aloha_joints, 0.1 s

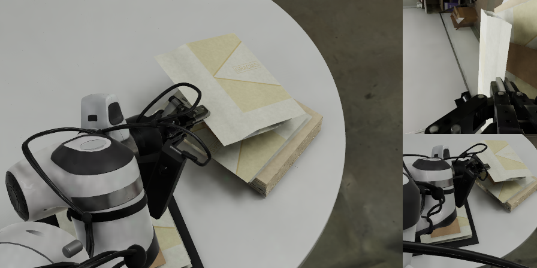R joints 83 77 -55 -110 -20 145 40, 607 111 151, 49 -80 -35, -14 33 -93, 4. Camera 1 217 1032, 54 -9 -84, -17 -98 0
[1.444, 1.336, -0.966, -1.916, -0.355, 2.538, 0.705, 0.04]

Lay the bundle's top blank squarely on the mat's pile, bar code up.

[1.462, 1.311, -0.980, -1.951, -0.380, 2.541, 0.701, 0.00]
